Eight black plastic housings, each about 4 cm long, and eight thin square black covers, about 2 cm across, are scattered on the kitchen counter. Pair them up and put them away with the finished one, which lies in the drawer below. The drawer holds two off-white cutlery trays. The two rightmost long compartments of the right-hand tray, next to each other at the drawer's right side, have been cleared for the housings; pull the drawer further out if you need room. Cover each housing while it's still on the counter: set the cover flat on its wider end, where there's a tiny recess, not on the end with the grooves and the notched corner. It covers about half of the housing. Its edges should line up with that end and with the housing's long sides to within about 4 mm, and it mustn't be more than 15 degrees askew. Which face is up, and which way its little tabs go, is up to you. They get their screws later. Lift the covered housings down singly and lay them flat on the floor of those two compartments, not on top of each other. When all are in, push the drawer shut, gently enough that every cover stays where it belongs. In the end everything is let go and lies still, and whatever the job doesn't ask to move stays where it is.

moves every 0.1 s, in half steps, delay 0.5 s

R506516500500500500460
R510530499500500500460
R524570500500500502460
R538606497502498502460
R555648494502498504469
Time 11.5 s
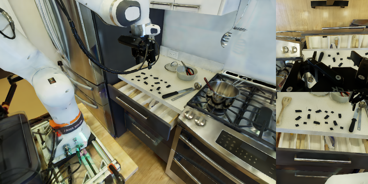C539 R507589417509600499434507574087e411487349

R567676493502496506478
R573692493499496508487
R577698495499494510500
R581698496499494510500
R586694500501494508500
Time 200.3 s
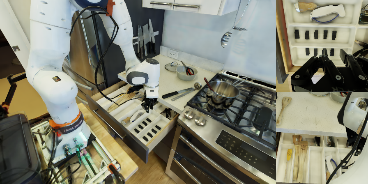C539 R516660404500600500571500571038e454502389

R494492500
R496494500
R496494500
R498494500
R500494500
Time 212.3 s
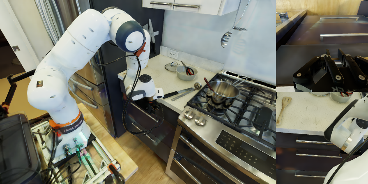C539 R529686434523594524431499572028e484531387

R527492514498496496500
R527492512498496494500
R525492510498496494500
R523492510498498494500
R523490510498498494500
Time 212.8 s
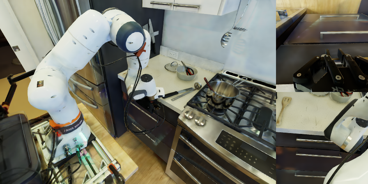C539 R531686435523594524431498572028e484532388

R524490508500498494500
R524490508500498494500
R524490508500498494500
R524490508500498494500
R524490508500498494500
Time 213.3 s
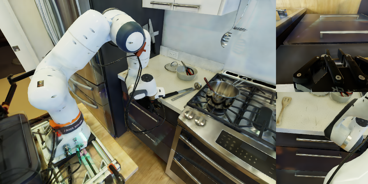C539 R531686436522595524430498572028e484532388

R524490508500498494500
R524490508500498494500
R524490508500498494500
R524490508500498494500
R529488512500498494500
R533488516501498492500
R533488516501498492500
R533488516501498492500
R533486516501498492500
R533486516501498492500
R533486516501498492500
R533486516501498492500
R533486516501498492500
R533486516501498492500
R533486516501498492500
R533486516501498492500
R533486516501498492500
R533484514501498492500
R533484514501498492500
R520486505501498492500
R506488494501498492500
R482478475501498492540
R455468453501498492540
R446432446500498494540
R438398437500498498540
R444390438498498502540
R452394440496496502532
R454426445494496504523
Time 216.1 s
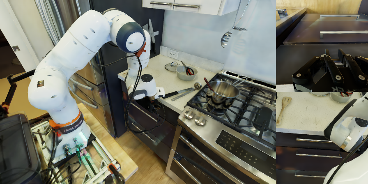C539 R531686436524594524430499572034e484531388

R453458451494496506515
R457482457494496506507
R461494461496498506500
R467498464496498506500
R469496464496498506500
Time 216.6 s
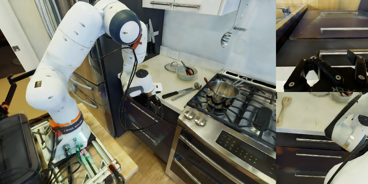C539 R528673433528592526431500572076e480522383

R474494468496498506500
R480494476
R487494487
R494496498
hold
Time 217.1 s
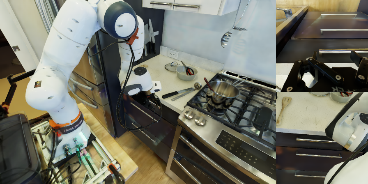C539 R525670431527593526430501572087e477518382

R502502504
R504504504
R504504504
R504504504
R504504504
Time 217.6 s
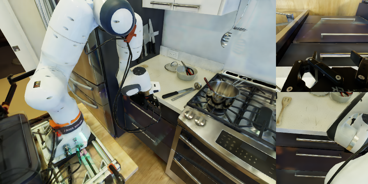C539 R522669427525594524430500571087e476515380

R504504504
R504504504
R504504504
R504504504
R504504504
R502504504
R502504504
R500504502
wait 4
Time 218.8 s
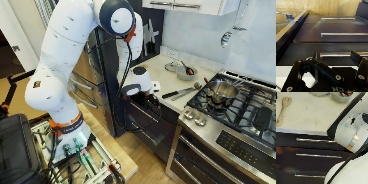C539 R523668427525594524430500571087e476515380

hold
hold
hold
hold
hold
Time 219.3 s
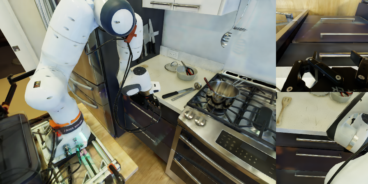C539 R522669428524594524430500571087e476515380

done
